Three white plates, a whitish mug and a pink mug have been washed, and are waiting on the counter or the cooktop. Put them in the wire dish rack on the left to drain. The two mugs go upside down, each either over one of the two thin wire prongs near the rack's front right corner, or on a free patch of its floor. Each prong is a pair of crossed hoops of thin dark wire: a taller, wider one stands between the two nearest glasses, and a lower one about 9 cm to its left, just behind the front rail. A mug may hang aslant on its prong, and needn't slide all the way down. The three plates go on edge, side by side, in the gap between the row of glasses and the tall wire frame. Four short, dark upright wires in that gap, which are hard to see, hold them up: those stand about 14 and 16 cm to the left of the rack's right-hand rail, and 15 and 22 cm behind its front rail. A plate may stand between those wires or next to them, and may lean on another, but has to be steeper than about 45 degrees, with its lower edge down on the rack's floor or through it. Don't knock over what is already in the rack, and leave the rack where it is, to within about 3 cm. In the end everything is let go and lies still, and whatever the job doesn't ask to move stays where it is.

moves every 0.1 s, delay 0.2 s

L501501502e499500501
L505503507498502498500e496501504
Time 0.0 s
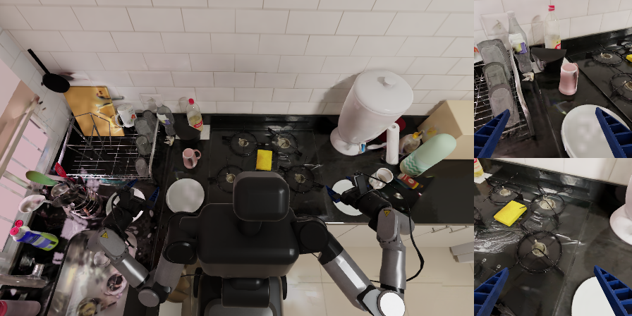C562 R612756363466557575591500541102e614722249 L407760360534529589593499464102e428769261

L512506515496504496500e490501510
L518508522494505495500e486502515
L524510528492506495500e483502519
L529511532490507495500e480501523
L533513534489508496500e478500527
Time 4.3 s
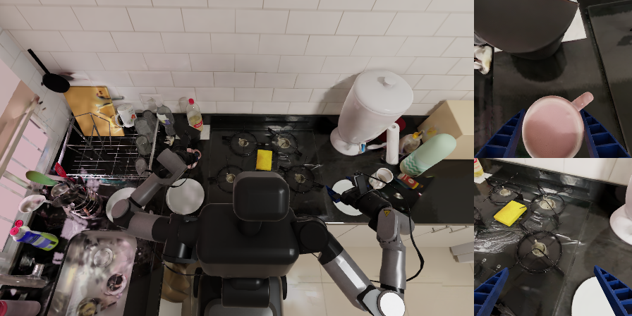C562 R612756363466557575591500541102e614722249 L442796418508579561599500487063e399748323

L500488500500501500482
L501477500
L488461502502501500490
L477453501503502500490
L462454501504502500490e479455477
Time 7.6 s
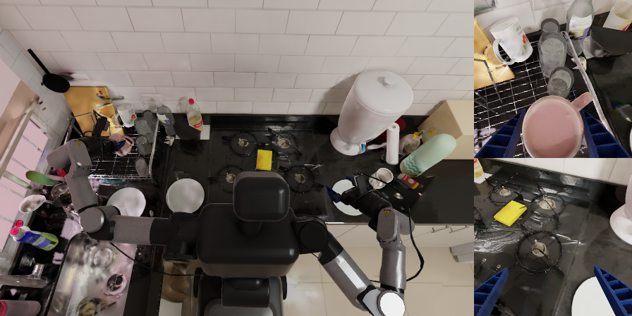C562 R612756363466557575591500541102e614722249 L365753406518575564597499474063e388716310

hold
hold
hold
hold
L497528499e500514499
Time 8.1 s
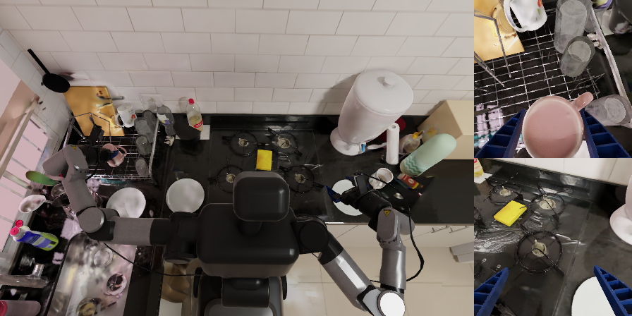C562 R612756363466557575591500541102e614722249 L358759401513579560598500478063e388717309

L497580498498500501490e501540498
L502598494496500500490e503547498
L507557495496501499490e503526500
L502510501
L500498502
hold
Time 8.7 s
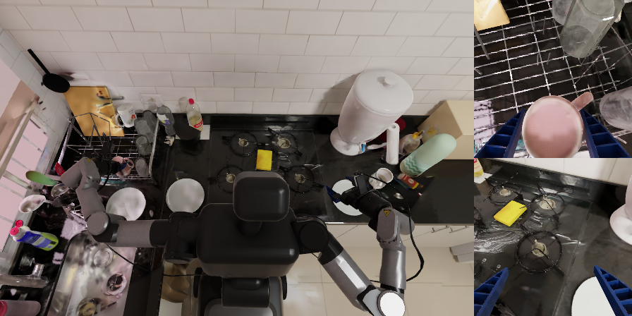C562 R612756363466557575591500541102e614722249 L358786400513581557598500478063e389729308

hold
L500502499
L500504499
L500505499
L500505499
L500505499
L500505499
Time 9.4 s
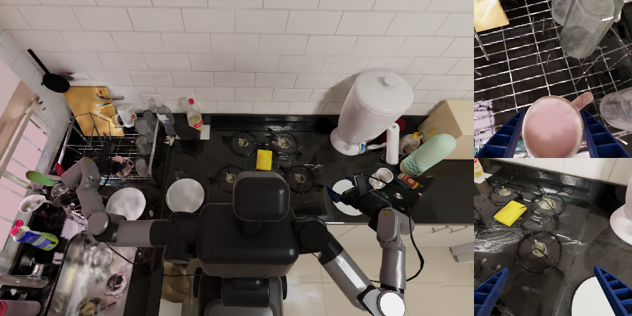C562 R612756363466557575591500541102e614722249 L358787400513581557597500478063e389729308

L500505499
L500504500
L500505499
L500504499
L500502499
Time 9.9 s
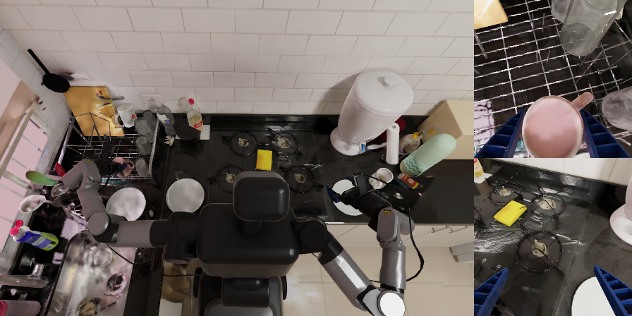C562 R612756363466557575591500541102e614722249 L358789400513581557598500478063e389730308

hold
hold
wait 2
L501501500500500500518
L501501500500500500518
L499492494500500500514
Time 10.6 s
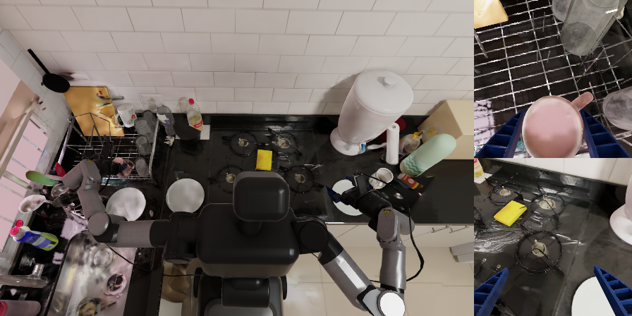C562 R612756363466557575591500541102e614722249 L358789399513581557598500478064e389730307

L497484488
L495471481
L494463476
L495456481
L496454487
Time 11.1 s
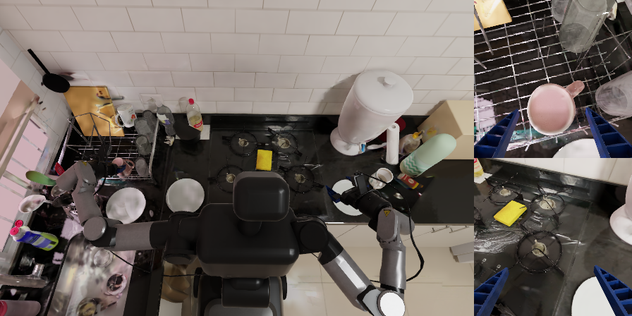C562 R612756363466557575591500541102e614722249 L357781394513581558597500478080e388726303

L498452491
L497452491
L498471495e501480499
L499490499e501489499
L498502498
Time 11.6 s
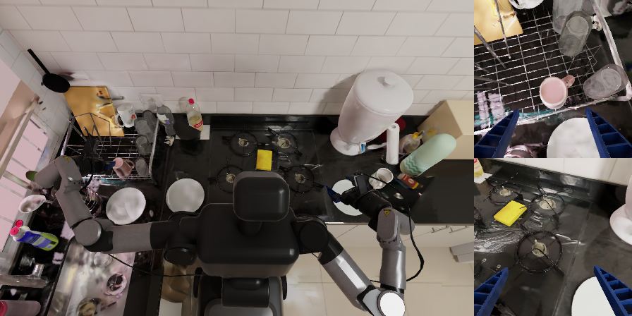C562 R612756363466557575591500541102e614722249 L356758388513581558597500478080e387716299

hold
hold
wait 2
R504501502e501501502
R514504507500503501500e505504506
R529508513500506502500e510508512
